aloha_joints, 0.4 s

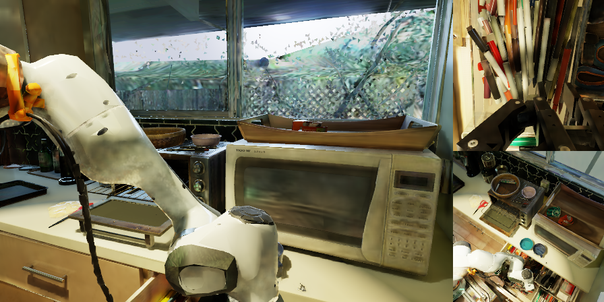R joints -27 32 -20 -116 19 147 19, 403 -442 -87, -1 -1 -100, 98 18 -1, 26. Camera 25 -605 436, 86 48 -19, 48 -88 -1
[-0.469, 0.553, -0.351, -2.031, 0.336, 2.561, 0.329, 0.30]

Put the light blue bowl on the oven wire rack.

[-0.360, 0.281, -0.393, -2.171, 0.106, 2.527, 0.233, 0.30]
